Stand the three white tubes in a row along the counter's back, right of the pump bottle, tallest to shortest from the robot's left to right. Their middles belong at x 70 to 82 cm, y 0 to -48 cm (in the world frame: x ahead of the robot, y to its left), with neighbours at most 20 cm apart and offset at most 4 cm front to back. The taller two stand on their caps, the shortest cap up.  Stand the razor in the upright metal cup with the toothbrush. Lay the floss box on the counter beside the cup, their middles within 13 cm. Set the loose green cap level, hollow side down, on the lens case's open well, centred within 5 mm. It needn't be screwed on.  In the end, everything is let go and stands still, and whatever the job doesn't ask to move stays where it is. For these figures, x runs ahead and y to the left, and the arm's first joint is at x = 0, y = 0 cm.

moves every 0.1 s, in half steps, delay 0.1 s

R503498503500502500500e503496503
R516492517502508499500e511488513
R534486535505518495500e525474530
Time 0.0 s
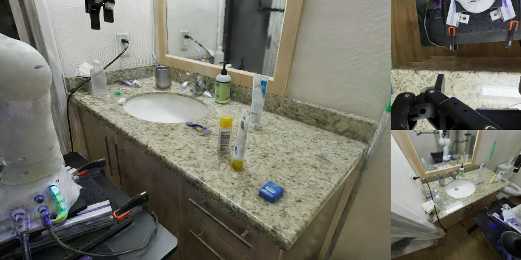C528 R441517409503596471436525573089e373462332

R560476559508532494500e544458552
R590468580509544490500e566442575
R620466598511556491500e589432598
R647470612510564488500e612428619
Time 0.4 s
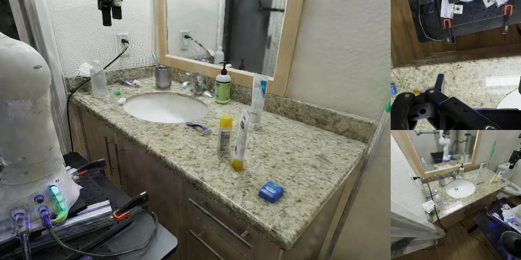C528 R447514416503597475448523582089e377458337

R674480620510574488500e632432635
R697492625510580488500e650442646
R718508624508588486500e663458652
R735524617508592486500e673478653
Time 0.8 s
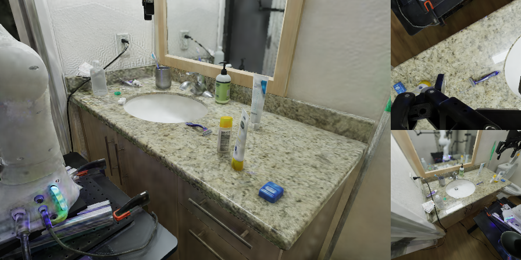C528 R474513434502599483488517598089e395450355

R746542607507594483500e680498651
R750558594507594483500e679520644
R748572579505592481500e676538635
R740582564504588480500e666556624
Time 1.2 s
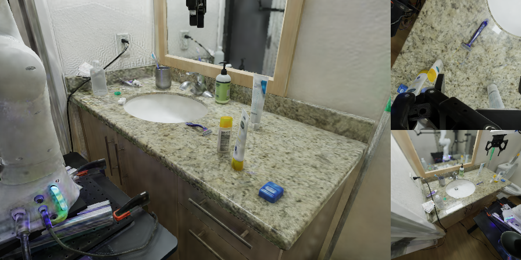C528 R509521447502599487535511593089e418449373

R725588551502584480500e656568611
R706588538502576480500e642576594
R682582525501566482500e623576579
R653572516501556484500e601572562
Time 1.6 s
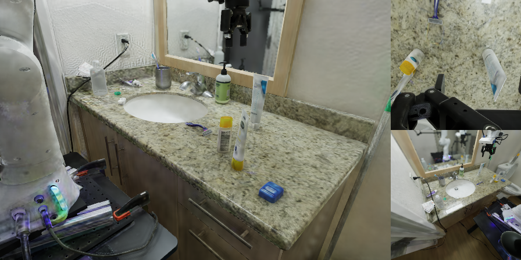C528 R538537452506599487569506573089e438457387

R621554512500544485500e578562547
R587530510499532487500e553544532
R556508508501518490500e530528519
R534494505500510492500
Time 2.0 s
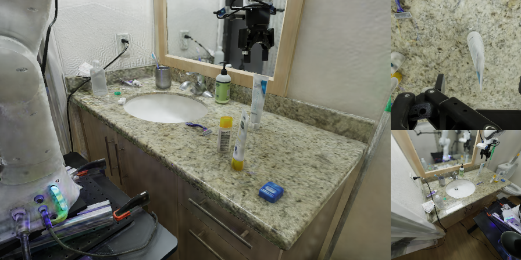C528 R551546453507599486580503559089e448464393

R522488504500506494500
R516488502500504494500
R515490500499504496500
R513492499499504496500
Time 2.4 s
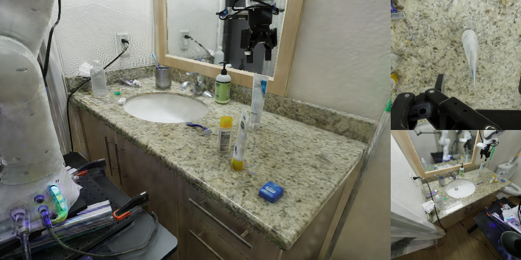C528 R553545454508599487581501558089e449465393

R511494499
R508498500
R504500501
hold
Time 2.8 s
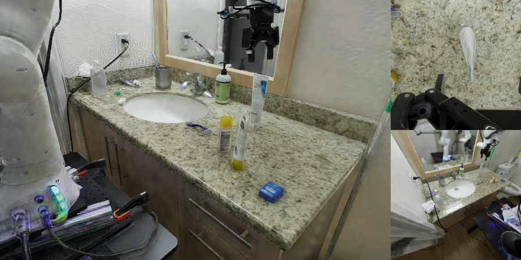C528 R554544453509599486582500557089e449466394

hold
hold
hold
hold
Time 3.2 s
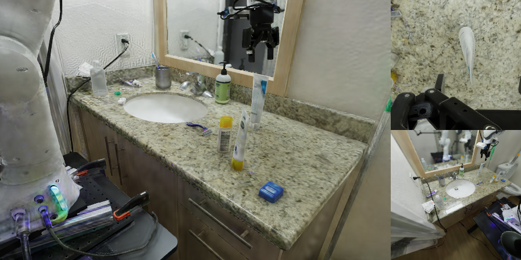C528 R554544454510599486582500557089e449466394

hold
hold
R498530493500492500460
R495554488500486500460
R492574483500480500464
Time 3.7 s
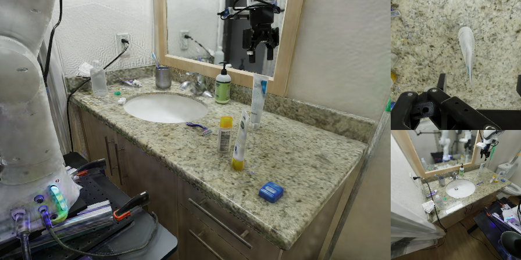C528 R555546454511598486582499558075e449466394

R491570481499480502474
R491560481499484502483
R495546482499488502493
R496538484501492502500
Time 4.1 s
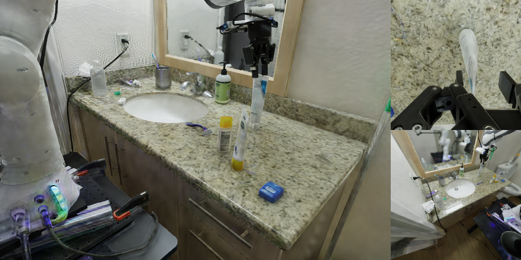C528 R554556453511598486578500562048e450466394

R496532484501492502500
R498528487501492502500
R498526487501492502500
R497524489501494502500
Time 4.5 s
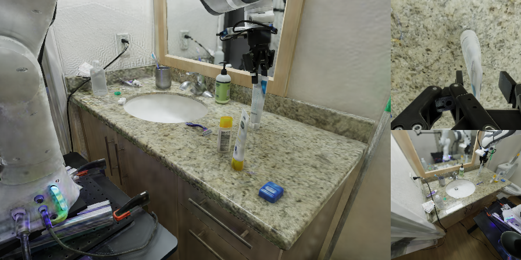C528 R554560452511598486578500563048e450467394

R497524489502494501500
R497524489502494501500
R497518489501494502500
R497512489501494502500
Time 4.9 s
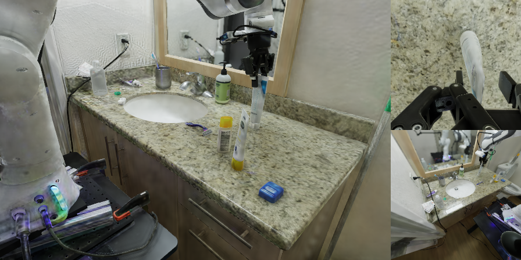C528 R555563452511598486578500563048e451467394

R496508491
R496504491502494501500
R496504491501494502500
R494504490501494502500
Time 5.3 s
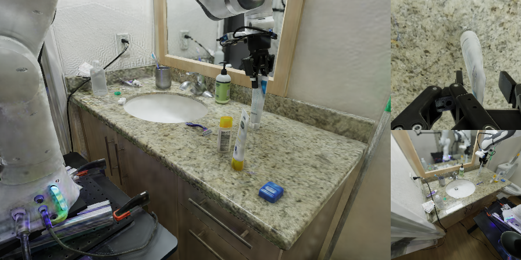C528 R555563451512598486578500563048e451467394

R494504492
R493502496
R492498500
R491496502
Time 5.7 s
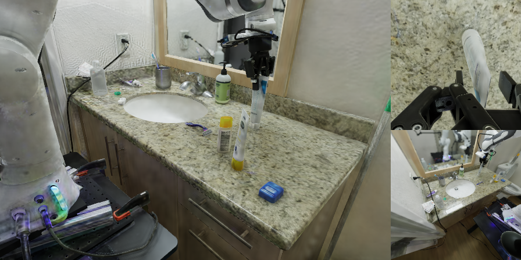C528 R555564450511598486576501565048e451467394

R494494500
R496494501
R496496499
hold
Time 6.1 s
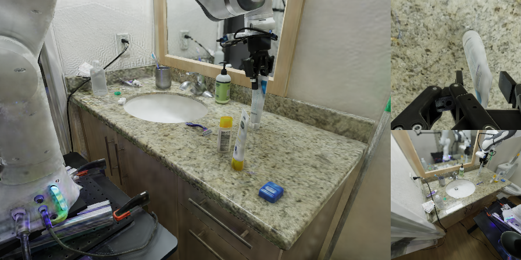C528 R554564450511598487576500565048e451467393

hold
hold
hold
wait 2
R501500502500500500460
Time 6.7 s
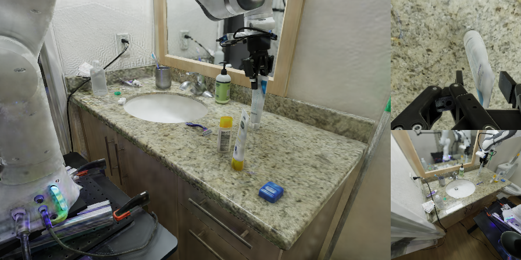C528 R554564450511598487576500565048e451466393

R501500502500500500460
R501500502500500500460
R501500502500500500465
R501500502500500500475
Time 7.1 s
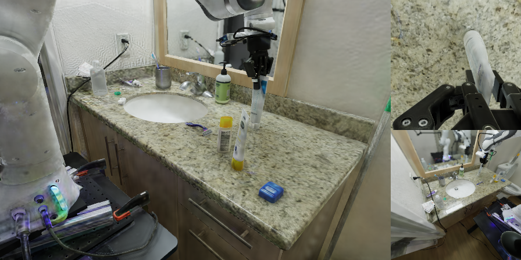C528 R554564450511598487576500565016e451466393

R501500502500500500484
R501500502500500500489
R501500502500500500489
R501484502500502500489
